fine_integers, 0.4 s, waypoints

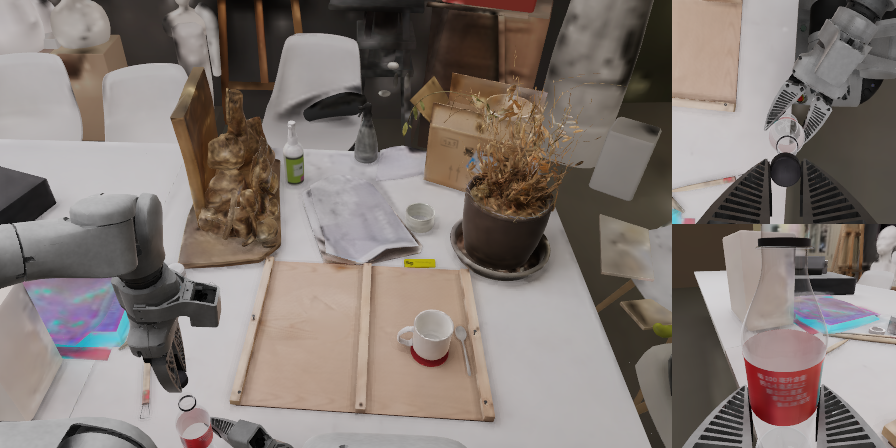R 353 312 98, 43 84 -34, 89 -46 1, 65. L 350 310 301, 1 0 -100, -100 -6 -1, 29. Camera -173 28 1082, 76 3 -65, 4 -100 0
35257,31240,9817,-18534,-11396,-13069,6547,34971,30983,30132,-22819,21486,-68,2910

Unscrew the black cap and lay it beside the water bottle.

35840,30923,12285,-18525,-11393,-13064,2470,35147,31913,30698,-22858,21532,-89,0
